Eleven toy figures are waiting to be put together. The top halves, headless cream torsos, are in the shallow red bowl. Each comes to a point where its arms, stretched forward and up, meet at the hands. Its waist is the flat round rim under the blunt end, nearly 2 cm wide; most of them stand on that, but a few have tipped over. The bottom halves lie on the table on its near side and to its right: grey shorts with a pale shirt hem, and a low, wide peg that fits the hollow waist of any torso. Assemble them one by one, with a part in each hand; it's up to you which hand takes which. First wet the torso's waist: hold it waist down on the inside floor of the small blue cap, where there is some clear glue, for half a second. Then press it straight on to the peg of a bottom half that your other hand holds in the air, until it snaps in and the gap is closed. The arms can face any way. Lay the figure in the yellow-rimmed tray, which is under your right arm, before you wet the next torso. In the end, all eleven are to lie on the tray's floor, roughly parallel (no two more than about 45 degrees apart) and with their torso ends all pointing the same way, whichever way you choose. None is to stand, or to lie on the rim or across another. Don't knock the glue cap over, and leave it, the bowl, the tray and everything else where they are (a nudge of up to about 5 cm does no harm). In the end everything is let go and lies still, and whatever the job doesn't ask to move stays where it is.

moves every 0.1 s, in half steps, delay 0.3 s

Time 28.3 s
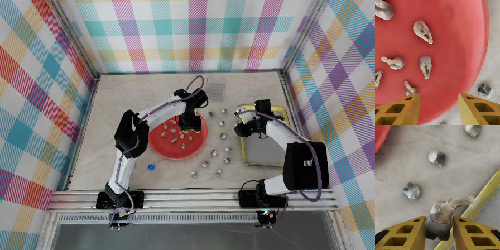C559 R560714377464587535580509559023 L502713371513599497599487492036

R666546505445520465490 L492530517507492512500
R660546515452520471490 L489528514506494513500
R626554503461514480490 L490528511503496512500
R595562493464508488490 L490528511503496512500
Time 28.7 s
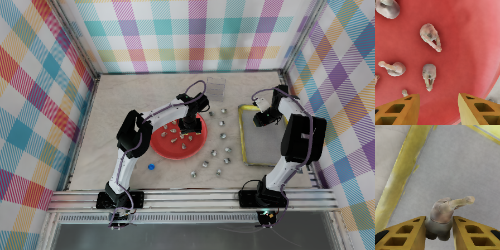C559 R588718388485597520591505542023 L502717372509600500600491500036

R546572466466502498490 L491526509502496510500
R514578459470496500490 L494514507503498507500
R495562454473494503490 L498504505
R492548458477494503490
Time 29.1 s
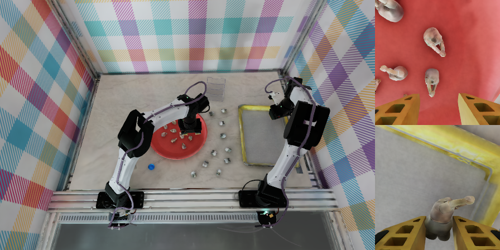C559 R610722397499599514595497530023 L501720373506600501600494501036

R489544457478494505490
R489546457476494506490
R489546457478494505490
R490544458478494505490
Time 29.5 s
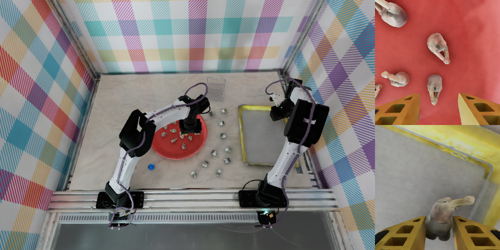C559 R612725396500599511596497529023 L501721374504600503600496502036

R492540462480494504490
R495524474486496504490
R496510480490498502490
R495502485492498501490
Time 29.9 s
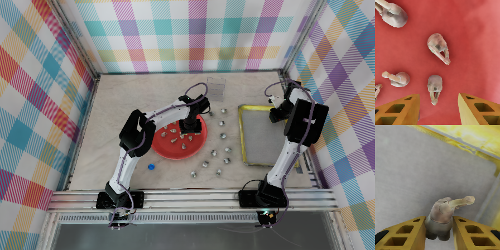C559 R611728394499600507595499530023 L501721374504600503600496502036

R495502485492500501490
R495502485492500501490
R495502485495500502490
R496502486495500502490
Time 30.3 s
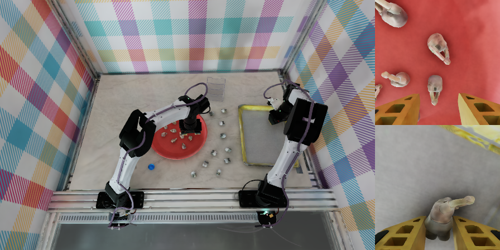C559 R611730393498600505595500532023 L501721374504600503600496502036

R496502486495500502521 L502508499498494501500
R496502486495502502521 L499520498496490502500
R496502486495502502518 L498530496495488502500
R502500504 L498534495493488503500
R506498515505500498500 L497530493495492502500
R505498517507500497500 L495526493495494502500
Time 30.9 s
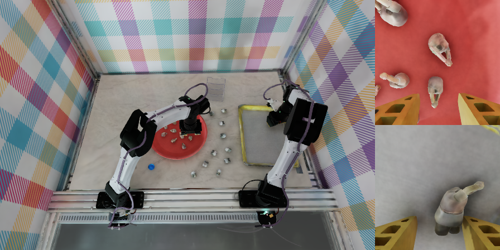C559 R610731390497600500595503532042 L500723374503600502600497504036

R505498517507500497500 L497518493496496502500
R505498517507500497500 L495514493
R505498517507500497500 L495512493
R505498517507500497500 L494510492
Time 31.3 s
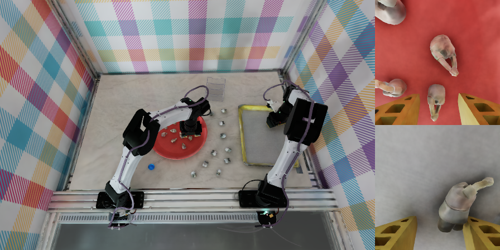C559 R610731389497600498595504532042 L500727373501600500600499507036

R505498515505500498500 L494510492
R504498514 L494510492
R501498506 L494508492
R500496504 L495506493
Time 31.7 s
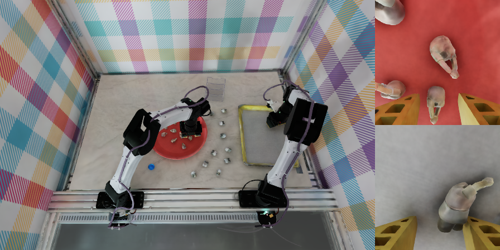C559 R610731390497600499595503532042 L500728373501600500600499507036

R500496504 L498504496
R500496504
R499496503
hold
